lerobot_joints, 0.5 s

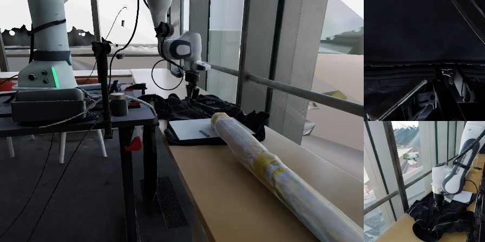R joints 12 49 0 -109 -2 161 11, 588 116 43, 1 0 -100, -2 100 0, 20. Camera 243 -1041 357, 23 92 -32, 97 -24 1
{"j1.pos": 11.6, "j2.pos": 49.3, "j3.pos": -0.5, "j4.pos": -109.4, "j5.pos": -1.7, "j6.pos": 160.8, "j7.pos": 11.4, "grip.pos": 23}

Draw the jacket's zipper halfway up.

{"j1.pos": 13.8, "j2.pos": 49.8, "j3.pos": -0.2, "j4.pos": -107.6, "j5.pos": -1.2, "j6.pos": 159.1, "j7.pos": 14.1, "grip.pos": 0}
